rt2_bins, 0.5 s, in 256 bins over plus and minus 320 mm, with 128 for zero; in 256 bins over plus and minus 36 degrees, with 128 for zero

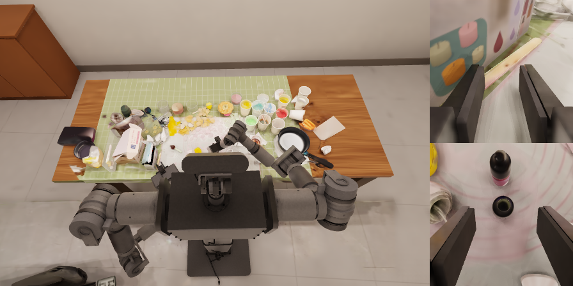R 425 -16 100, 35 17 -92, 45 -89 0, 36. L 360 332 18, 80 48 -36, 54 -84 8, 20. Camera -170 -6 1255, 48 1 -88, -2 -100 -2

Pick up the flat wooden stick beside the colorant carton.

0 128 128 128 128 128 128 139 117 128 128 128 128 128 189
